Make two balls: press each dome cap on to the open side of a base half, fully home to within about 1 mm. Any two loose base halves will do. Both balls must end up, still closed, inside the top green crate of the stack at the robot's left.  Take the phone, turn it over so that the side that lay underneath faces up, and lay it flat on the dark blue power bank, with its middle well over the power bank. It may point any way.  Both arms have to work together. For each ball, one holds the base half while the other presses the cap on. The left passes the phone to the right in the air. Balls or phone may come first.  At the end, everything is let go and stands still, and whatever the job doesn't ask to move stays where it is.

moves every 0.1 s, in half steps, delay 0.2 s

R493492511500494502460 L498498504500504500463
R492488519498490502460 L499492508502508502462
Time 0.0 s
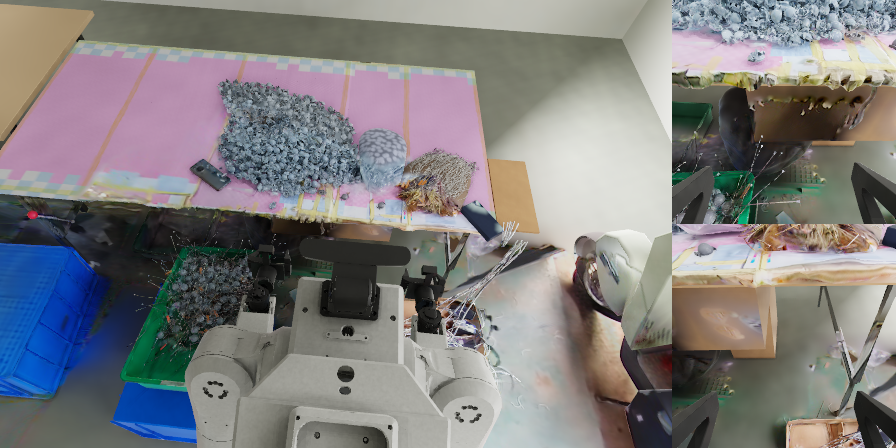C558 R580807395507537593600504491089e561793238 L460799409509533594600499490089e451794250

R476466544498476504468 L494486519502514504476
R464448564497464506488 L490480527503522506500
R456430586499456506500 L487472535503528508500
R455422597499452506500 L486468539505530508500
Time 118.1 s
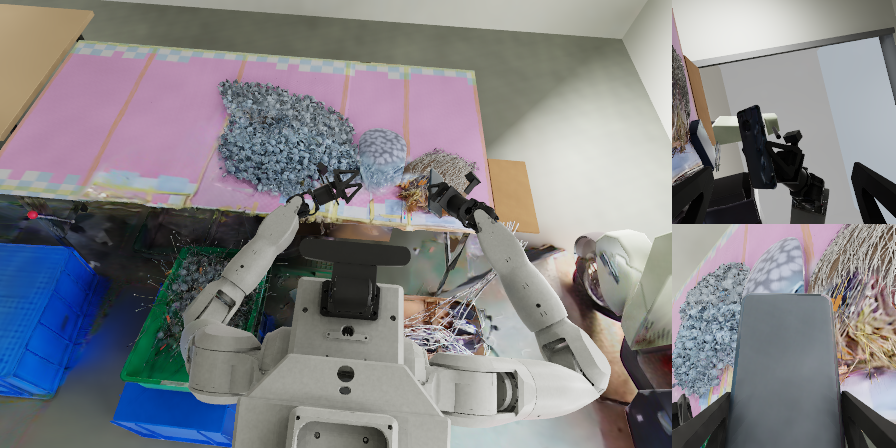C558 R593766444468554578575565486070e652754303 L529758452590475534482404478089e423785342

R625520507488522453490e513476507 L468502485
R619536503486522455490 L468502485
R613544502484522457490 L468502485
R611542502486524457490 L468502483
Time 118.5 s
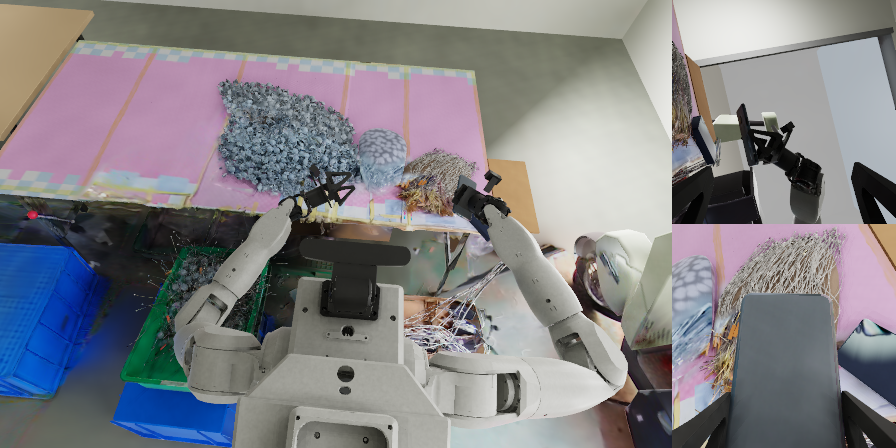C558 R621772444504568573589530467070e656747304 L522757449590475534482404478089e417784338

R593542504491520465490 L468502483
R577538507493518472490 L468502483
R547540504496512482490 L470502485
R524536504499506490490 L475502486
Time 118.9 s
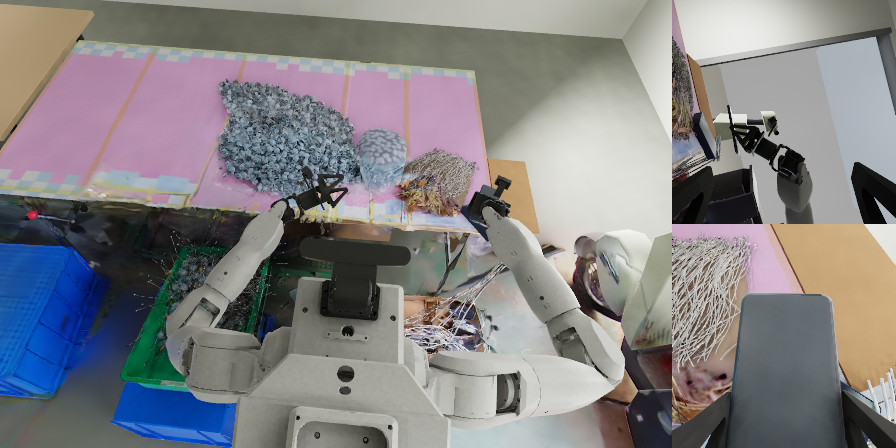C558 R638781443529571565589505455070e656747305 L517757447590475535482404478089e413783335

R508522503 L483502490
R508516501 L489502491
R506506501 L495500494
R506500501 L498500496
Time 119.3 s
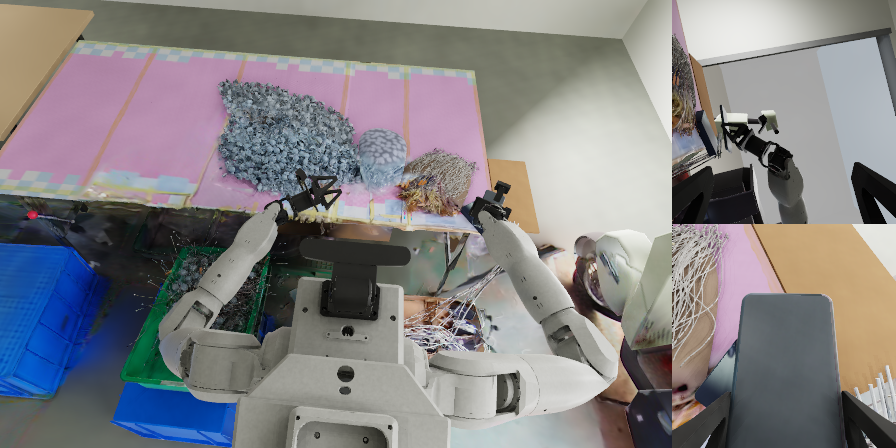C558 R642788444534570563588500452070e654749306 L512757445590475535482404478089e409783333

R506498499
R506496499
R504498500
R504498500
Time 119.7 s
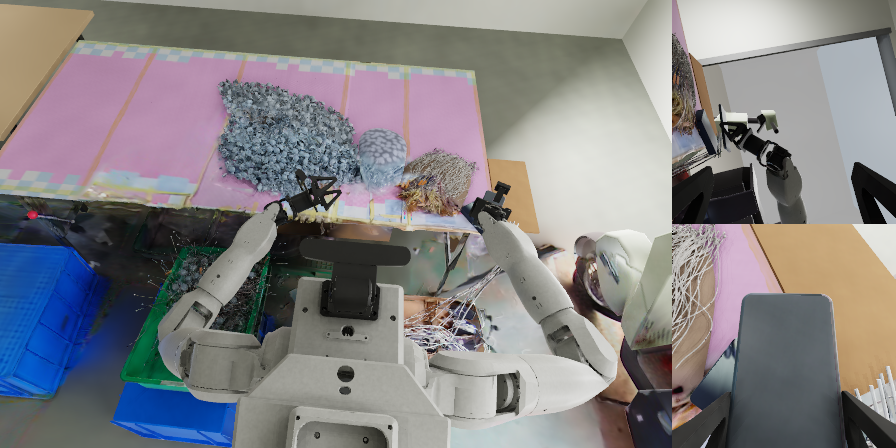C558 R642789444535570563588500452070e654750306 L512757445590475535482404478089e409782333

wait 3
R498506500
R494514501498500502490
R488528501
R484540499496498504490
R486540499
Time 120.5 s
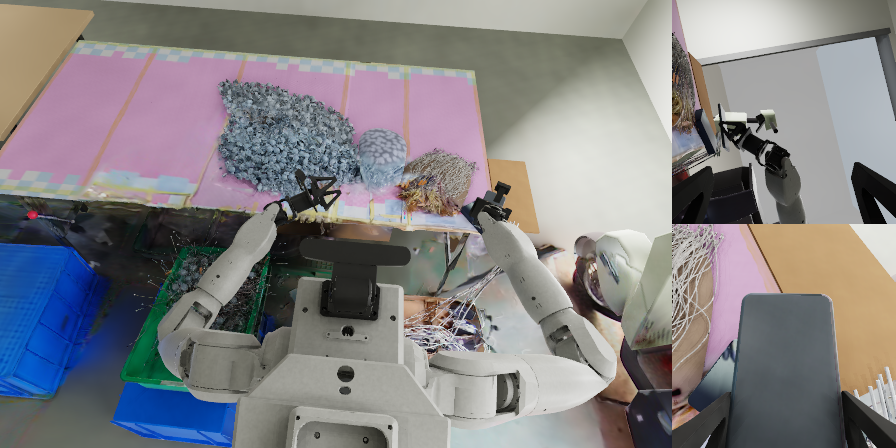C558 R642790444535570562587499451070e653751306 L512757445590475534482404478089e409782333

R492534499
R498526500
R498520500
R498512500
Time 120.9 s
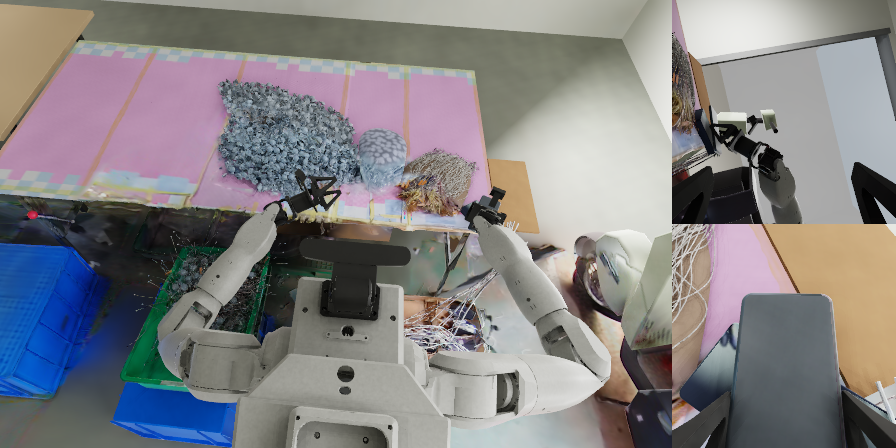C558 R641797444534571562588500452070e652753306 L512757445590475534482404478089e409782333

R496508500
R496506500500500502520
R496504500500500502520
R496504500498500502519
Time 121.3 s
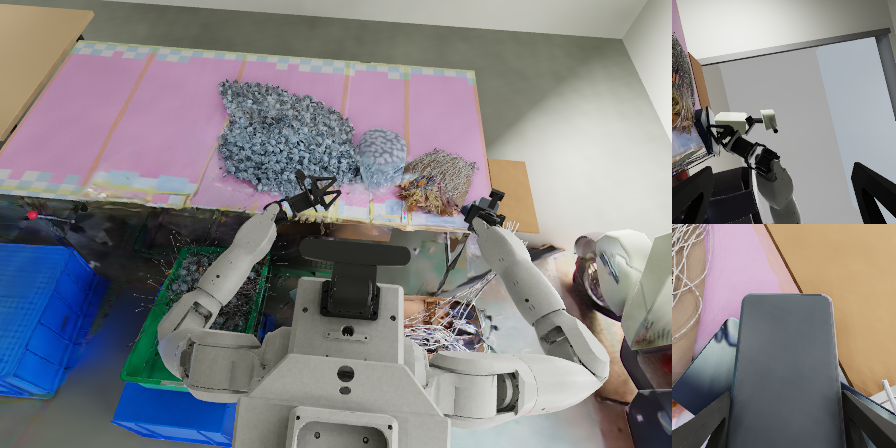C558 R641798444534571562587500451070e652753306 L512757445590475534482404478089e409782333

R496506498
R496508498
R498504498
hold
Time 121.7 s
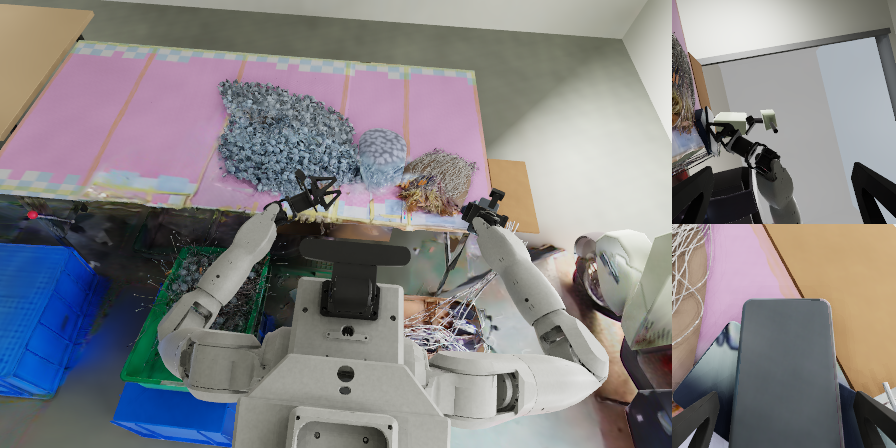C558 R641798444534571562587501451089e651754307 L512757445590475534482404478089e409782333

hold
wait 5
R498492500
R498484500
R500466498
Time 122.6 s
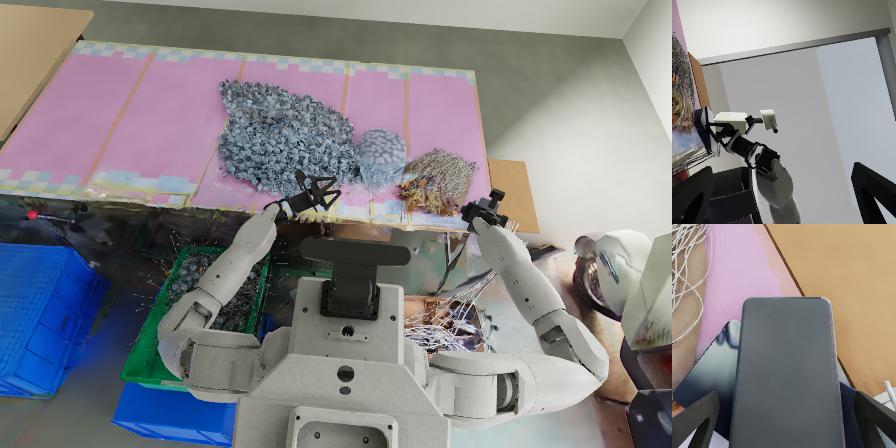C558 R641798444534571562587501451089e651753307 L512757445590475534482404478089e409782333

R496450496
R495440490
R495440484
R490444479
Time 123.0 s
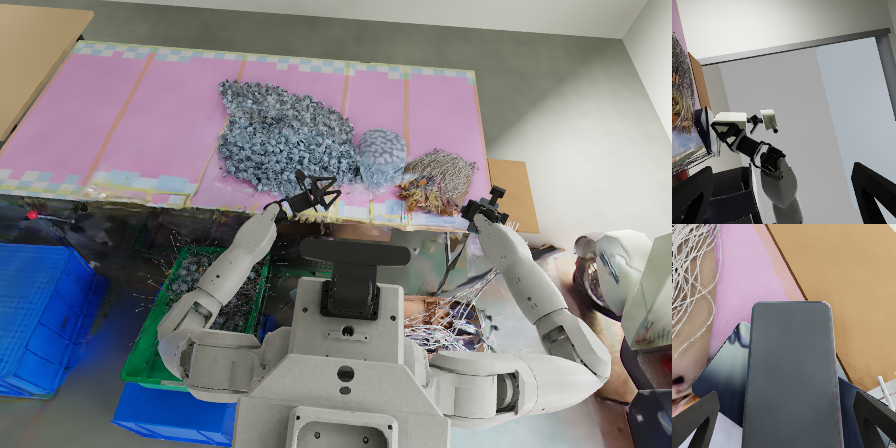C558 R640791443533572561587501451089e653751306 L512757445590475534482404478089e409782333

R488448475
R488450475
R496442478
R505436488506502495500e542396502
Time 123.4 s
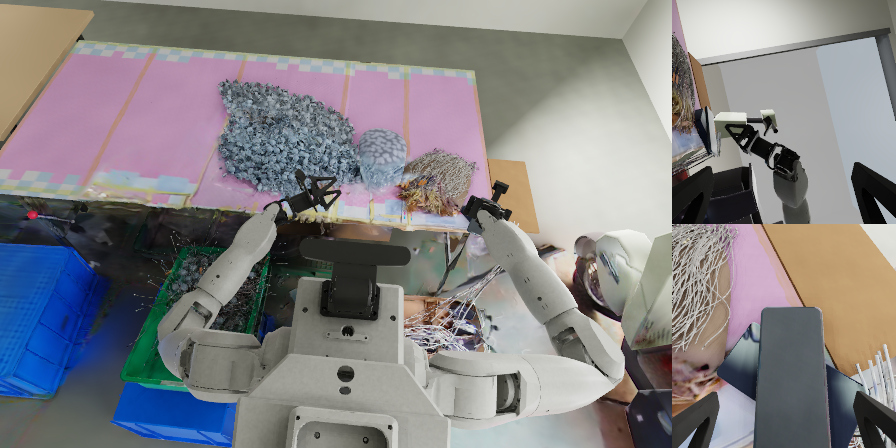C558 R636784439532573561588501452089e657745305 L512757445590475534482404478089e409782333

R507438489506502497500e536406501
R509450491e526432498
R509464493e516456497
R508472501
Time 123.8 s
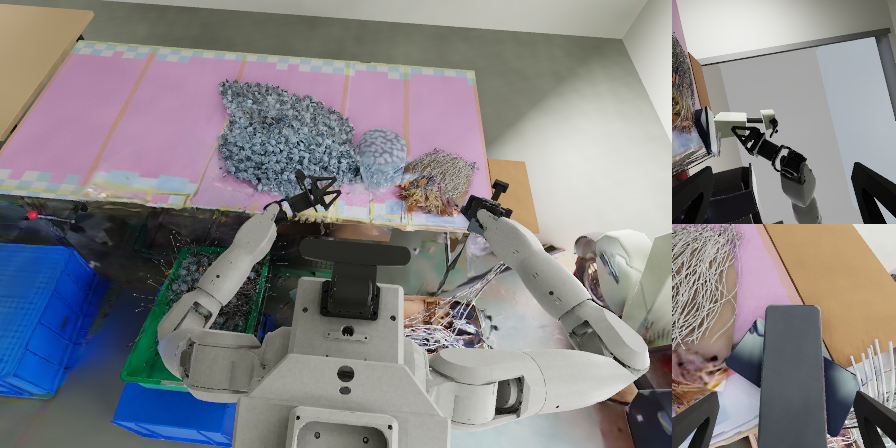C558 R635779437533572561588501452089e662733306 L512757445590475534482404478089e409782333

R504484504
hold
hold
hold
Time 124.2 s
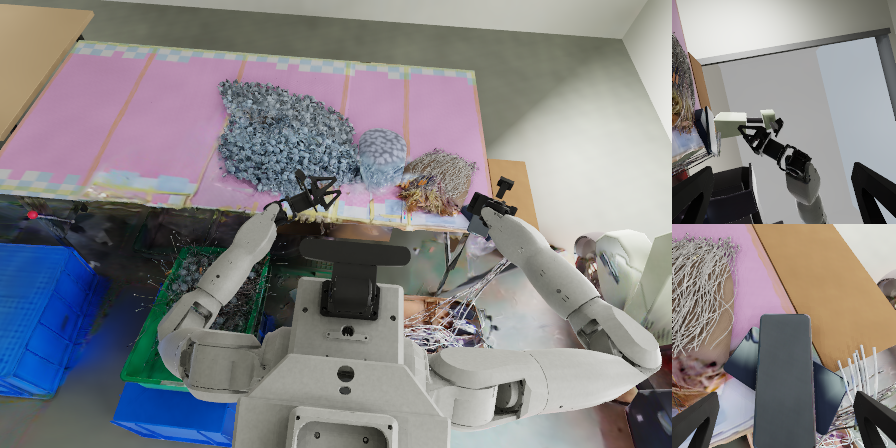C558 R637774437534571562587501451089e664728305 L512757445590475534482404478089e409782333

hold
hold
hold
hold
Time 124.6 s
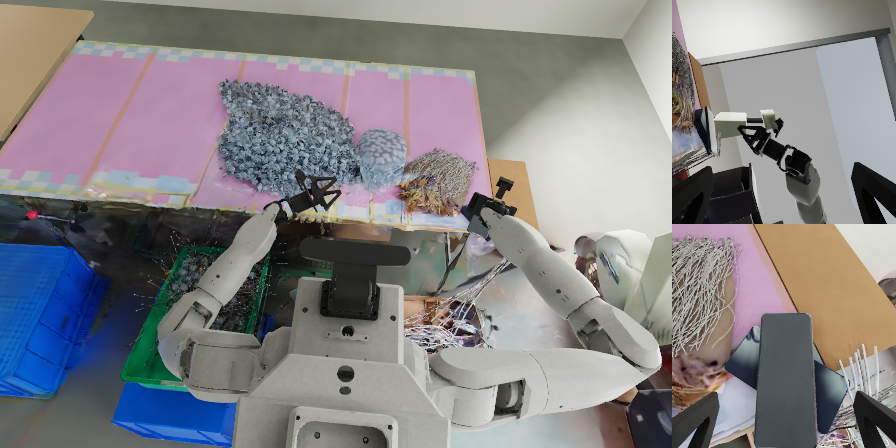C558 R637774437534571562587501451089e664728305 L512757445590475534482404478089e409782333

hold
hold
hold
hold
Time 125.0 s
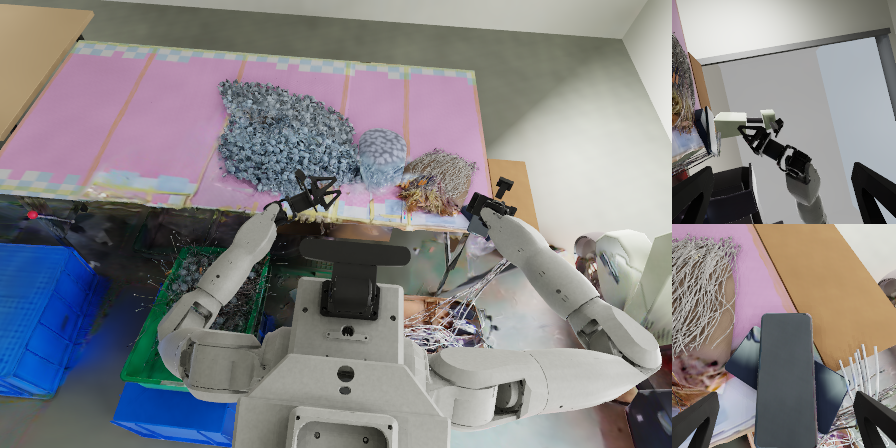C558 R637774437534571562587501451089e664728305 L512757445590475534482404478089e409782333

hold
hold
hold
hold
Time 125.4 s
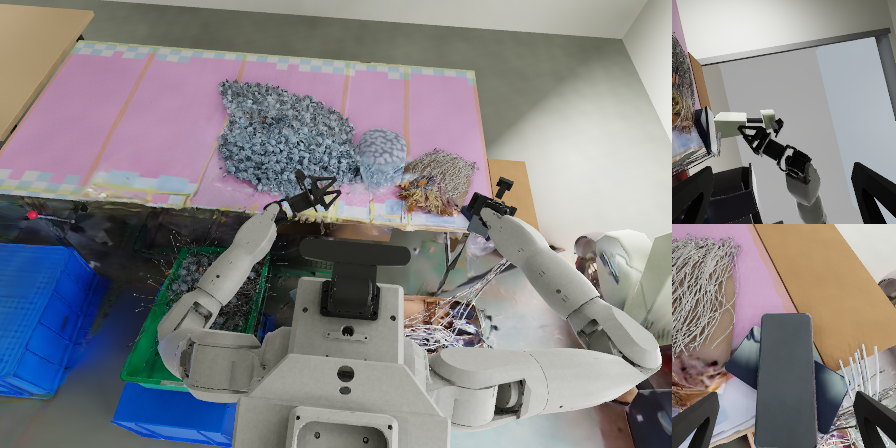C558 R637774437534571562587501451089e664728305 L512757445590475534482404478089e409782333

done
